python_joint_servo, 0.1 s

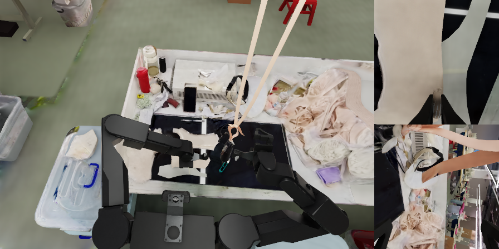R joints -81 75 33 -132 -60 40 82, 343 -296 326, 94 1 -35, 35 -1 94, 99. L joints 103 -11 -112 107 99 6 -67, 342 -24 43, 0 -1 -100, -100 -8 0, 8. Camera -104 -29 1082, 55 1 -83, 6 -100 2
right.servo_j([-1.413, 1.306, 0.582, -2.302, -1.047, 0.702, 1.440])
right.gripper.move(0.099)
left.servo_j([1.802, -0.197, -1.959, 1.871, 1.735, 0.103, -1.166])
left.gripper.move(0.008)

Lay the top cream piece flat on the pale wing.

left.servo_j([1.823, -0.230, -1.962, 2.042, 1.744, 0.228, -1.150])
left.gripper.move(0.000)
